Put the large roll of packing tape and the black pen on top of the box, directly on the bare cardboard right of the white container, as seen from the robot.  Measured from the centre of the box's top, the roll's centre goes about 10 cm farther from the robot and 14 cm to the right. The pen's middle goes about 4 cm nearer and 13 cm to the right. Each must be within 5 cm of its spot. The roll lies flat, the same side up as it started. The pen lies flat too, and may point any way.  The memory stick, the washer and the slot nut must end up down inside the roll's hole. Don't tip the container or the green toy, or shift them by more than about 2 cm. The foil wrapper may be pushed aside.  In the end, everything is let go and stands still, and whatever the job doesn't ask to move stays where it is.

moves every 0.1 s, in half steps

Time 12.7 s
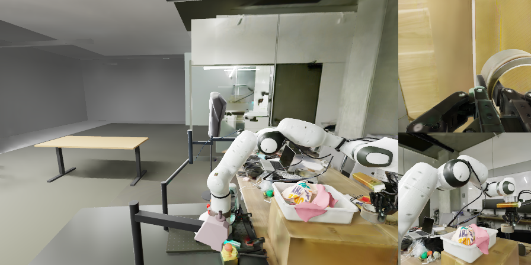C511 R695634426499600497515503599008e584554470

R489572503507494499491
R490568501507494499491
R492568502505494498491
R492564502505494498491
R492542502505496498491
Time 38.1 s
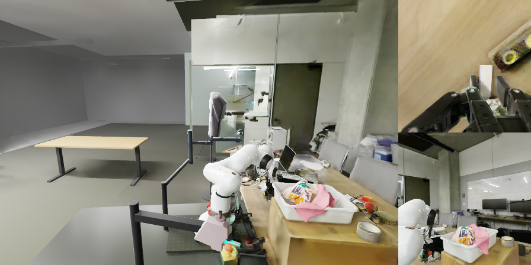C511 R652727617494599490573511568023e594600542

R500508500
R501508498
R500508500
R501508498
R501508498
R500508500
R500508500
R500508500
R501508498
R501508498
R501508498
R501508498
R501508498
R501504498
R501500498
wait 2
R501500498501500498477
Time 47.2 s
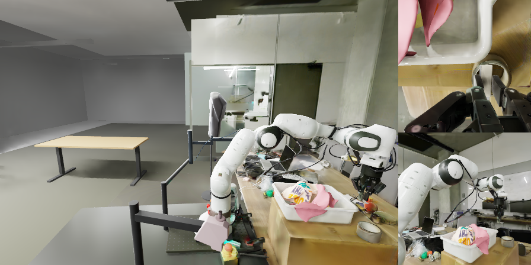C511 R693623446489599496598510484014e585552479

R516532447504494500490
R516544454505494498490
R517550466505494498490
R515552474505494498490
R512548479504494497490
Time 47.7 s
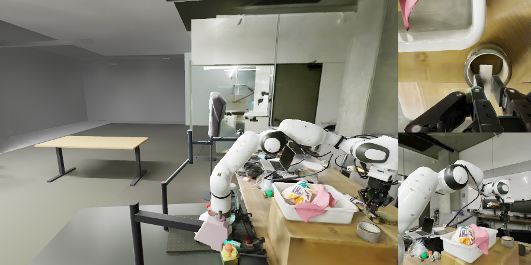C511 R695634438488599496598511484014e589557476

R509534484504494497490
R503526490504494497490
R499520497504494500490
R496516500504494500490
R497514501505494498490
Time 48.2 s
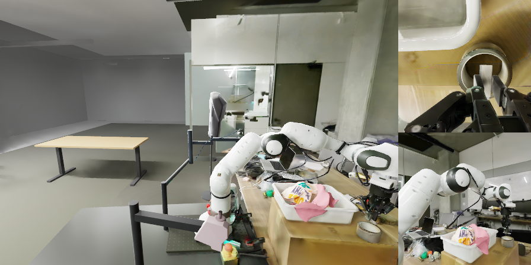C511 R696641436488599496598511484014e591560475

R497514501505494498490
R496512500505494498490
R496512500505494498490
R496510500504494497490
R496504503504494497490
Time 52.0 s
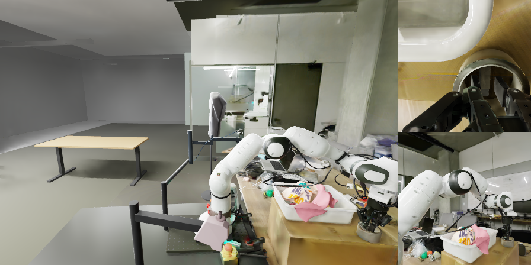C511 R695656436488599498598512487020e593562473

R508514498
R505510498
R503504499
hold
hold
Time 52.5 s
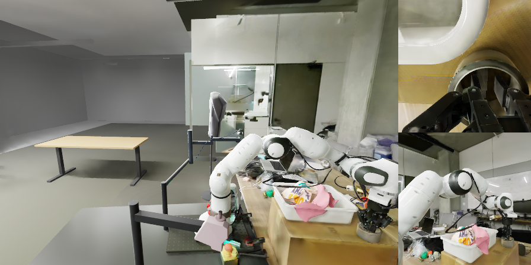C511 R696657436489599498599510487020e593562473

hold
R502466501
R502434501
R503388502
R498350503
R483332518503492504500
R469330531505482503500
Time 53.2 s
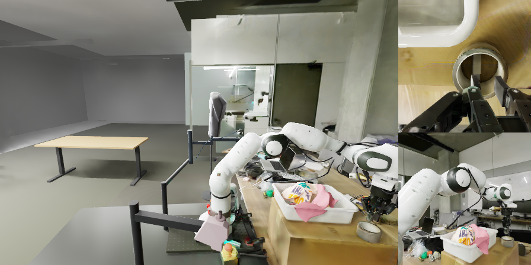C511 R697638436491600498599509489020e590559474

R445348554507472504500
R426366571507466504500
R417396575508466507500
R411422574506470506500
R408442570506472506500
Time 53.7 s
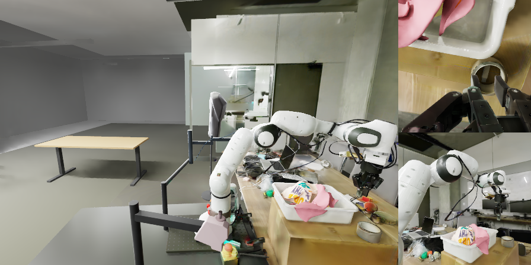C511 R689615448492600501599508509020e580548478

R421462555503478506500
R419472555505478507500
R416476561505476507500
R409476568505472507500
R420478556503478506500
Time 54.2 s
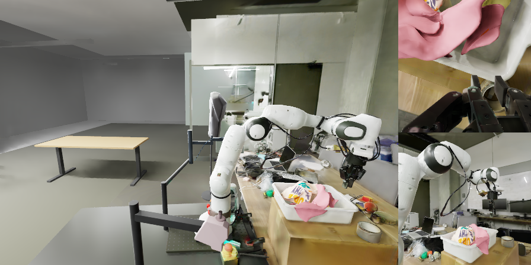C511 R679610459490600502597509525020e570541483

R417482559504476505505
R413486561506474506505
R408490566506472506500
R422492553504478505500
R420494556504476505500
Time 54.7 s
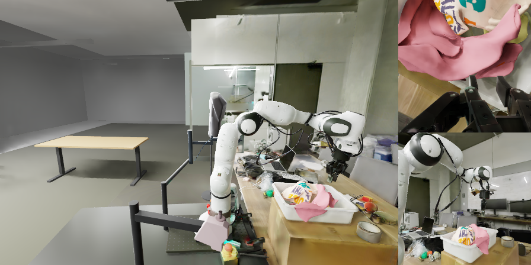C511 R668609470488599504591509540025e560536487

R420496561504474505500
R416498565505470503500
R430498552503476502500
R430498552503476502500
R429500557503474502500
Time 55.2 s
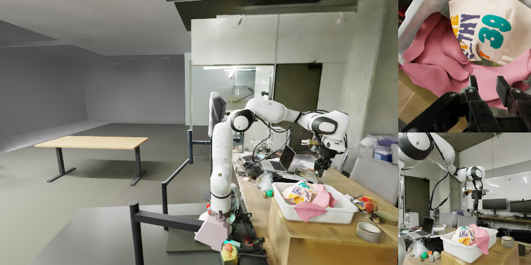C511 R657609481485599505583510555025e550533490

R425502566505470503500
R440502551503476502500
R437500552503476504500
R435502555503474504500
R430502564504470505500
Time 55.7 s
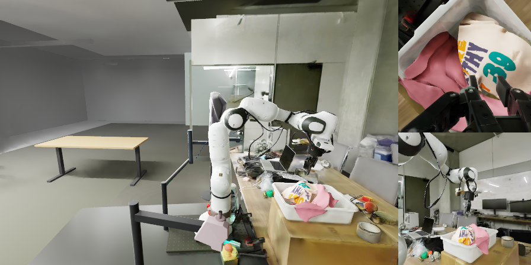C511 R648610493482598505572510569025e543531493

R440500549503476504500
R438500550503476504500
R433500554504474505500
R426502562504470505500
R439500548503476504500
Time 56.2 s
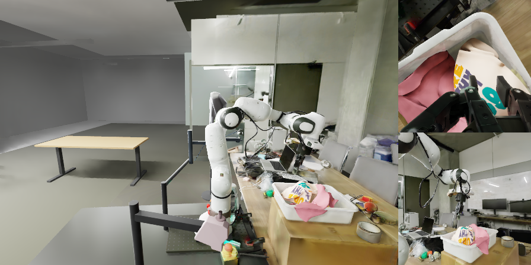C511 R639612504479598505559509580025e536530495

R436502549502476505500
R432506552503474506500
R426510559502470508500
R435508546502476505500
R434512545502476505500
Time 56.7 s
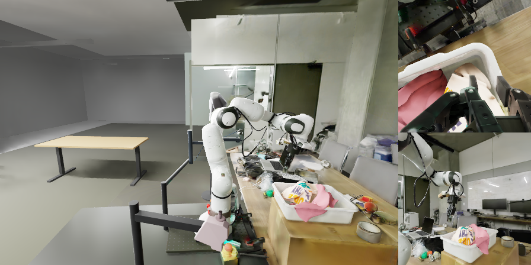C511 R629616516475597503545509589025e531530497

R433516547502474505500
R427522553503472506500
R440516542502478505500
R441522540500478504500
R440528538501476503500
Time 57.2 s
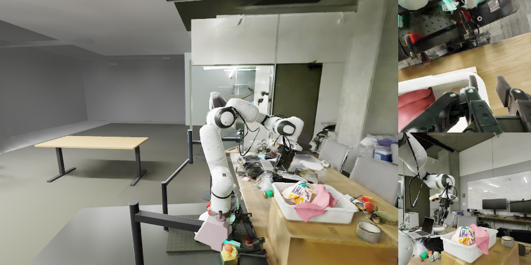C511 R619621525471596500530509595025e527530498

R436538545503474504500
R448532535502480501500
R448538533502480501500
R447544530502478501500
R443552532502476501500
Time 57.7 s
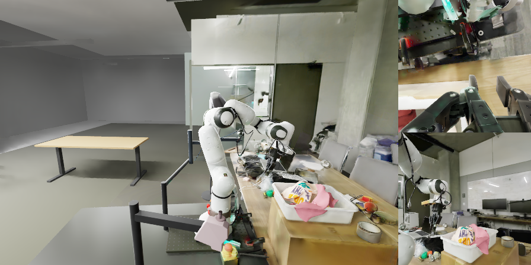C511 R609629533467594497516509598025e524531498

R450544527500480500500
R451548526500482500500
R451554523502482501500
R448562524502480501500
R459548516500484500500
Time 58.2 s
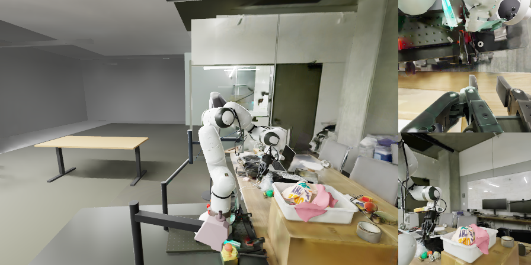C511 R599641538466594493503509600025e523531499

R460552514500486500500
R462558515501488498500
R456570517503488499500
R463558514502490501500
R464564512500494500500
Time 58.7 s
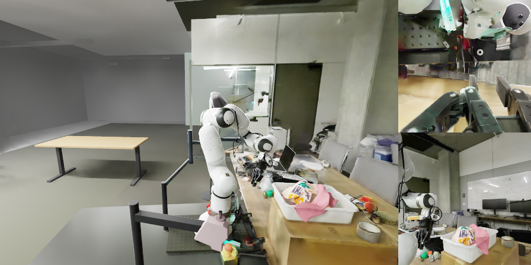C511 R591652541466594490497509600025e523531499

R466568511
R462578511
R467566509
R466570508
R467574509
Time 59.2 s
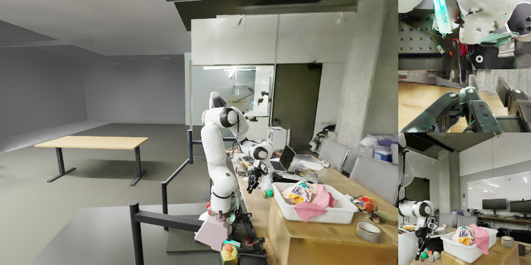C511 R585666541466594490495508600025e527531501

R464582507
R471564507
R471568507
R473566508
R473568508
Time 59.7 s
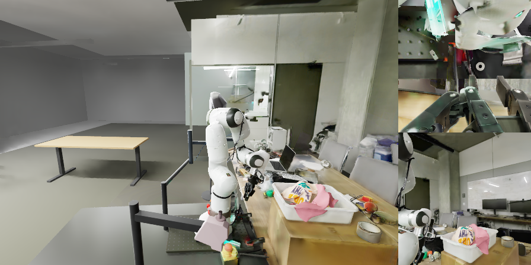C511 R580679541467594490494508600025e534531503

R474562506
R480548507
R484538507
R488532509
R489528508
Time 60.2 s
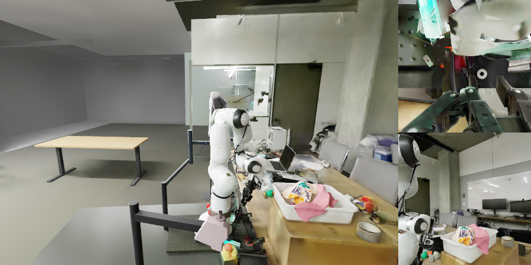C511 R576687540466594491495508600025e542532505

R491524509
R491522509
R492520507
R492520507
R493518505
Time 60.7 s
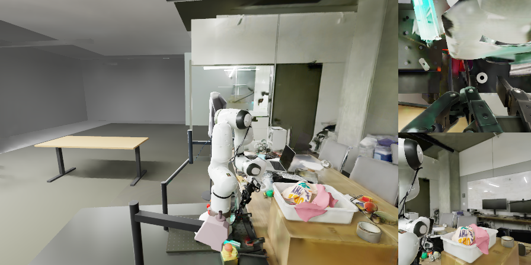C511 R575691540466594491495508600025e545533506

R494514506
R497508505
R499504506
R502502505
R502500505
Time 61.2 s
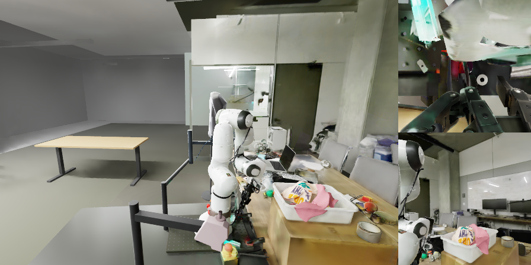C511 R574693540466594491496507600025e547533507

R502500505
R502500505
R503500504
hold
R504500500
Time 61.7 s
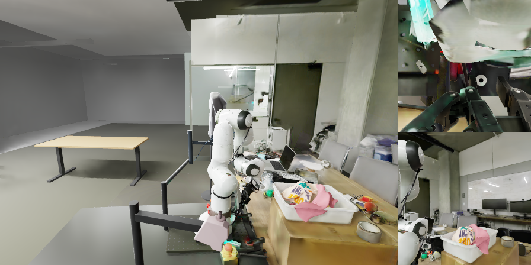C511 R574693541467594490496509599025e547533507

R504500500
hold
hold
hold
hold
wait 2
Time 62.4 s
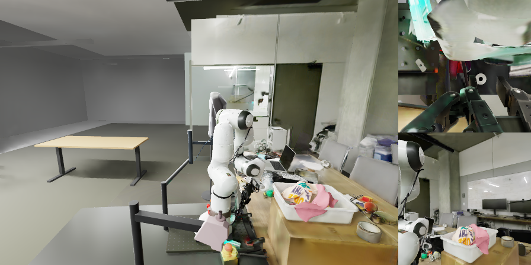C511 R574693541467594490496509600025e548533507

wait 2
R499504502500494504500
R501510503500490509500
R502514505499486513500
R501516507499484518500
R499518506498484520500
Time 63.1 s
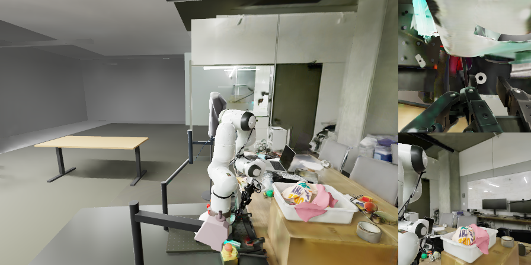C511 R575694541464592487489510599025e552535508

R499518506500484521500
R495518504500488516500
R493516501500492512500
R490516497501494507500
R489514496502496505500
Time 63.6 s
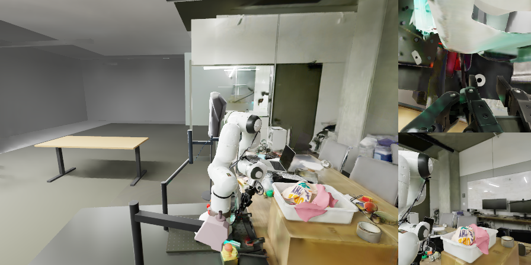C511 R574698542459590484484510598025e560538510

R491512495
R495512497
R498510499
R500506500
R500504500
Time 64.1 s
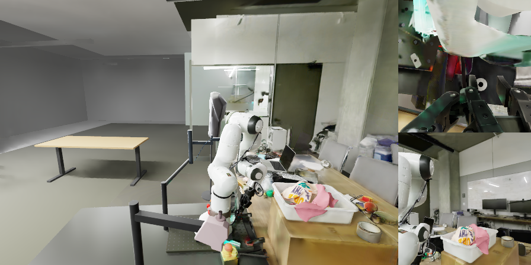C511 R573700541458589484484510598025e562539510

hold
hold
hold
hold
hold
hold
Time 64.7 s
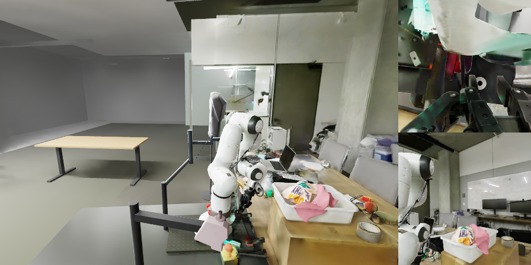C511 R573700542458589484482509598025e562539510

hold
hold
R499504497
R502510497
R500512496
R496514495
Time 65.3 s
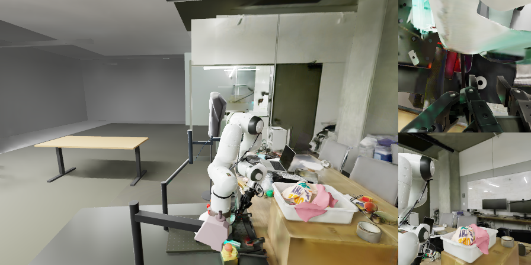C511 R574701541458589485483508598025e563539510

R496514495
R494512494
R496510495
R496510495
R497510496
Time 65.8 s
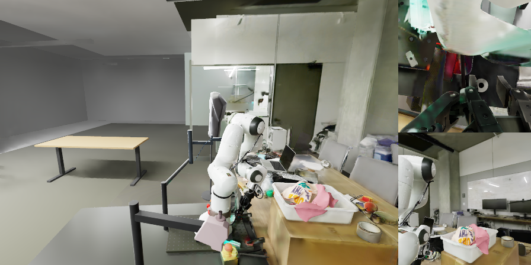C511 R573703541458589485483508598025e566540511

R496508495
R497508496
R497508498
R498506499
R498504499
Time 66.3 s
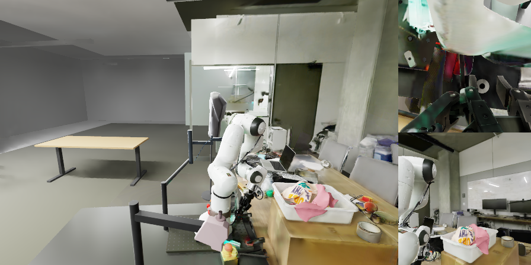C511 R572704541458589485482508598025e567541511

R498504499
R498504499
R498504499
R498504499
R498504499
R498504499
R498504499
R498504499
R498504499
R498504499
R498504499
R498502499
R497500501
R495500502
R491500504
R489502503
R486502504
R486504504
R486506504
R486506504
R486506504
R486506504
R486506504
R486506504
R486506504
R486506504
R486506504
R486506504
R486506504
R486506504
R486506504
R486506504
R495502502498500499494
R500500500498500499494
hold
R499498497
R499496497
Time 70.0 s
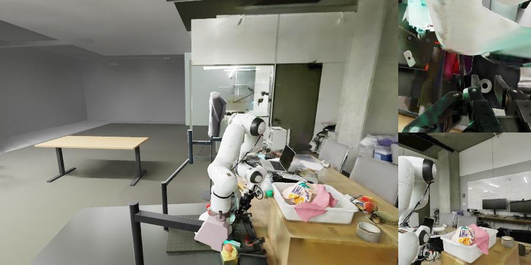C511 R572704541458589485482508598019e567541511

R497496498
R495496497
R492496498
R490496497
R490498497
R490498497
R490500497
R490500497
R490502497
R490502497
R490502497
R490502497
R490502497
R490502497
R490502497
R490502497
R490502497
R490502497
R490502497
R490502497
R490502497
R490502497
R490502497
R492498498498500499506
R496494500498500499506
R494492499
R495488502
R492488502
R492488502
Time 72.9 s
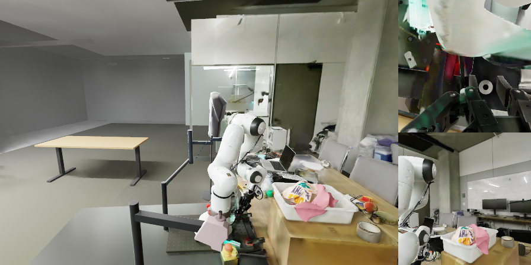C511 R572704541458589485482508598025e566541511

R492490502
R495492502
R496492503
R496492503
R496492503
R496492503
R496492503
R496492503
R498492503
R499492502
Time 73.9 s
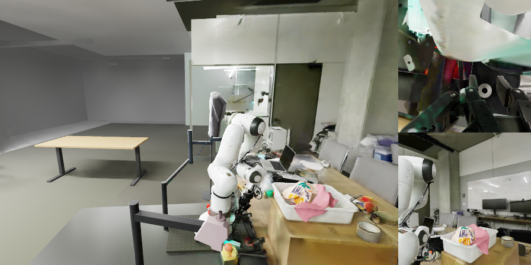C511 R571704541458589485482508598025e566541511

R502492501
R502494501
R502496501
hold
hold
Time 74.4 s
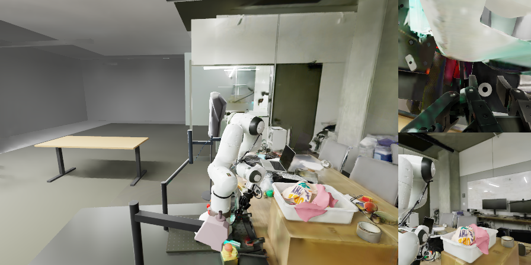C511 R571703541459590485482509598025e565540511

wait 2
R499502502
R501504503
R501506503
R502506501
R502508501499500502494
R502508501499500502494
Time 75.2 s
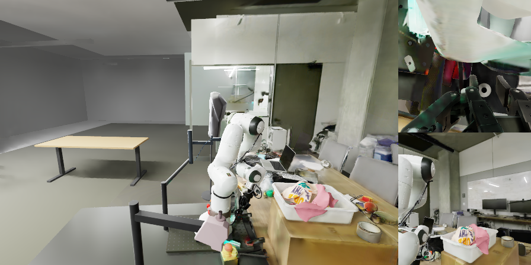C511 R571703541459590485482509598021e565540511

R502510501
R502510501
R502512501
R502512501
R502512501
R503512499
R503512499
R504512500
R505510503
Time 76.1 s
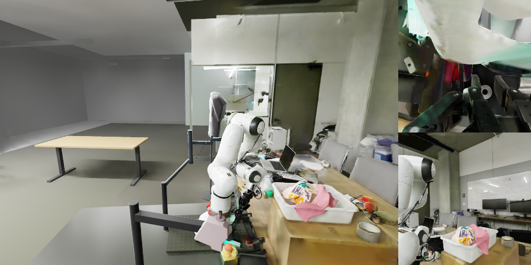C511 R571704541458589484483509598019e565540511

R505508503
R505504503
R505504503
R505504503
R505504503
R505504503
R505504503
R505504503
R505504503
R505504503
R505504503
R506502501
R508498502
R508498502
R508498502
R506500501
R506502501
R506502501
R506502501
R506502501501500498480
R506502501501500498480
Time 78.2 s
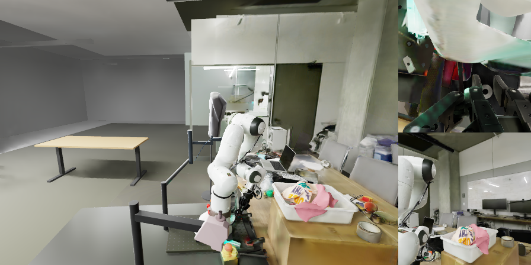C511 R571704541458589484482509598017e566541512

R504502500501500498483
R504502500501500498483
R504502500501500498483
R504502500
R504502500
R504502500
R504502500
R504502500
R504502500
R504502500
R504502500
R504502500
R504502500
R504502500
R504502500
hold
R504498500
R503494502
R503490502
R505484503
R509478505
R508472502
R506468501
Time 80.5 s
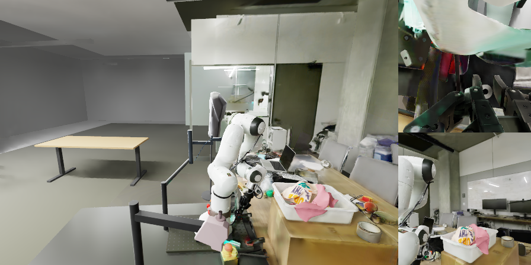C511 R573704543459590485482508598016e566541512

R502468497
R497470494
R493472492
R490474492
R489476491
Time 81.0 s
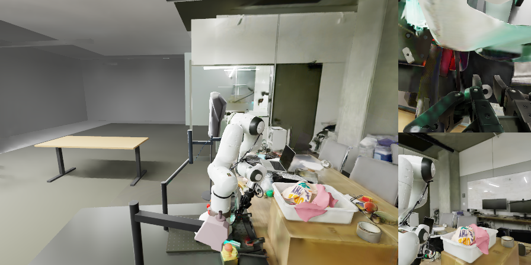C511 R574702543459590485482509598016e565540511

R491478495
R493484496
R493492496
R493498496
R495502497
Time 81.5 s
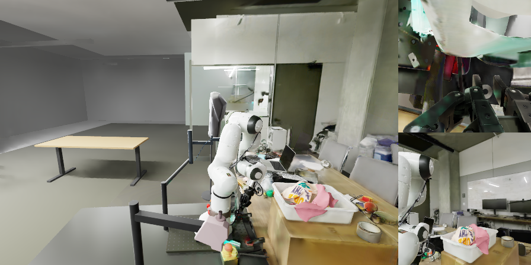C511 R573699542458590484483509598016e562538510

R497504498
hold
R502504501
R503502504
R503502504
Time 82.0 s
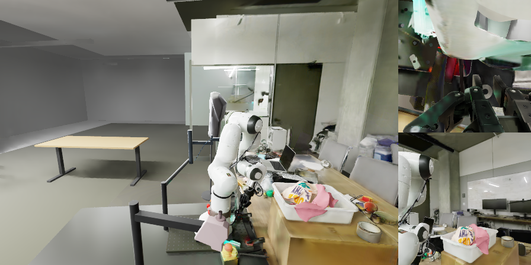C511 R572699542458589484482509598016e561538510

R503502504
R503502504
R503502504
R503502504
R516474509
R529446514
R548404517
R561370518
R568350517499508497490
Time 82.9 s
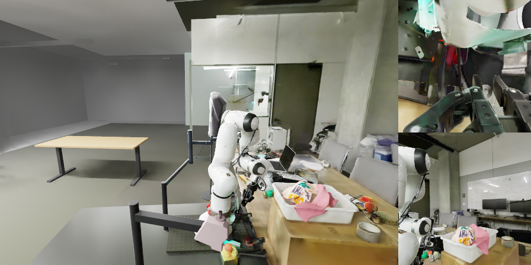C511 R579688545458590486483508598016e554535508

R571342517498518495490
R570342509499526493490
R571346505499532490490
R576352494497538489490
R579354489496542491490
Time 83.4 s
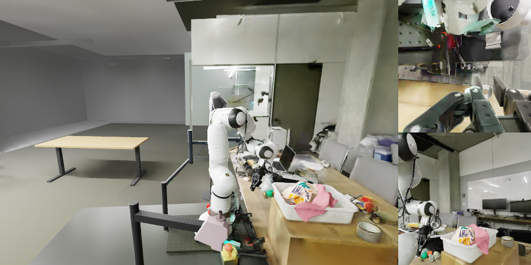C511 R594661548462592494500507600016e536531502

R581360474496546491490
R584364464496550491490
R582368452494552490490
R579370445494554490490
R574372438493554492490
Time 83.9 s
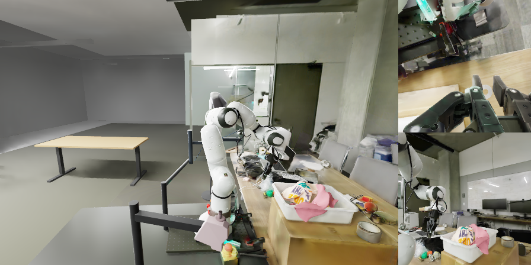C511 R611637541470595504529505595016e527531499

R572376432491556491490
R572382424490556492490
R574386417489556491490
R577396408486554492490
R580404398485554494490
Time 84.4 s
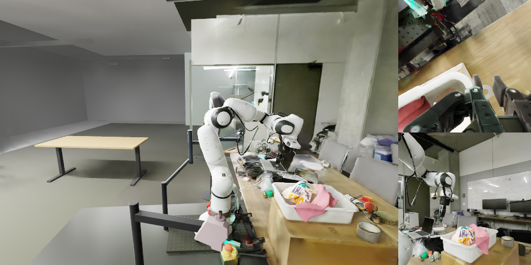C511 R625615528481598511559503580016e523531498

R573426401484550496490
R568442407485544498490
R562456413486540501490
R547474437486530504490
R550482434488530505490
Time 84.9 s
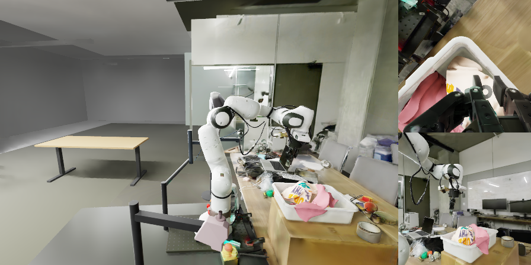C511 R636605514489599510577502564016e526530497

R556488428488530505490
R563486416486534504490
R553490429488528505490
R557496426488528505490
R559500423486530504490
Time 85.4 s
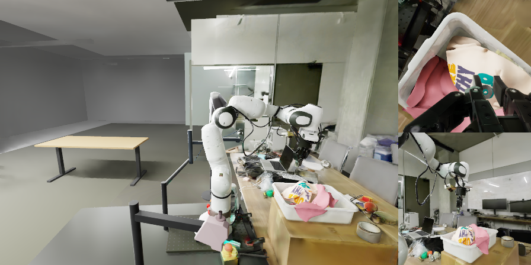C511 R644602503492599508586503551016e531530496

R567502413487534502490
R558502425489528503490
R563508423488528500490
R568512419487528502490
R574514413486532501490
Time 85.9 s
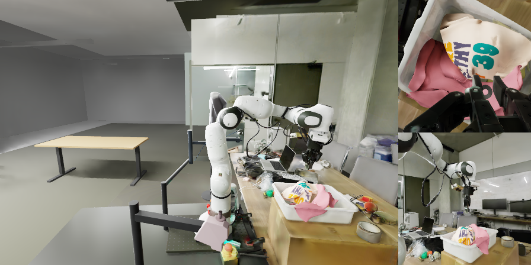C511 R653602491494600506593504537016e538531494

R564514426487526502490
R565518424488526500490
R567522421488526500490
R572524412487528502490
R561522424489524503490
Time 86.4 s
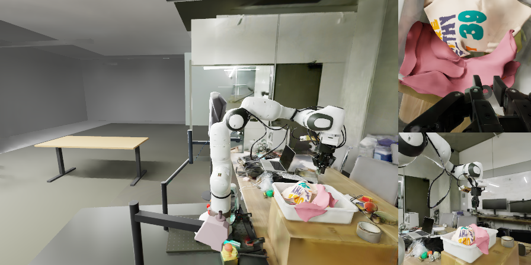C511 R662603479496600503597504524016e547532491

R564526421489524503490
R568530419487524502490
R572534412487526502490
R561530427487522502490
R562536425489518503490
